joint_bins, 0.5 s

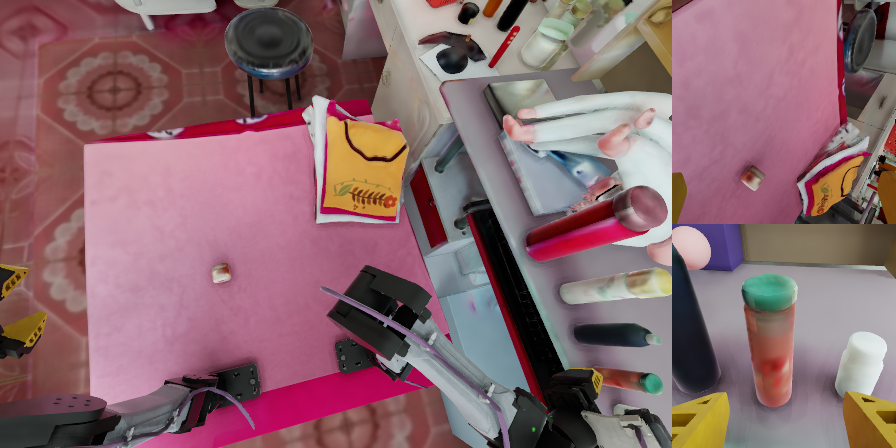R joints -141 56 42 -7 -58 -19, -128 -473 274, 15 -97 -19, -99 -15 1, 55. L joints 66 100 88 -84 49 3, 235 408 204, 66 -37 -65, 61 -25 75, 93. Camera 87 -19 776, 29 -17 -94, -22 -97 11

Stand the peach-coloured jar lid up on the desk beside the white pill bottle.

147 92 114 118 126 133 153 128 128 128 128 128 128 255
